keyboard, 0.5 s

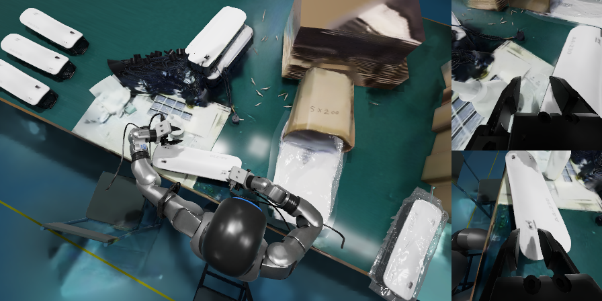R 16 813 130, -72 62 31, 37 -4 93, 28. L -193 796 299, 79 57 24, 27 3 -96, 47. Camera 917, 0 96 28, 100 0 0

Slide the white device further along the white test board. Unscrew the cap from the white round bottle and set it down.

R> d62 f9 w18 k2 q5 j2 z20 L> a35 r10 w9 i5 q16 l9 z20
